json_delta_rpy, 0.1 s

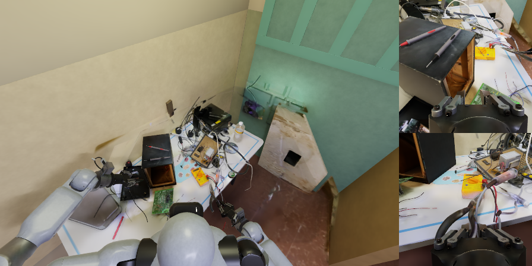R 345 -174 50, 76 43 -49, 50 -87 0, 16. L 399 269 269, 41 -58 -71, -82 -58 0, 28. Camera -116 -17 1161, 69 -4 -72, -4 -100 2

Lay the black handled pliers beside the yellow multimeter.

{"right": {"position": {"x": 12.1, "y": 25.6, "z": 0.5}, "rotation": {"roll": 0.2, "pitch": 0.0, "yaw": 0.7}, "grip": 0.00}, "left": {"grip": 0.32}}
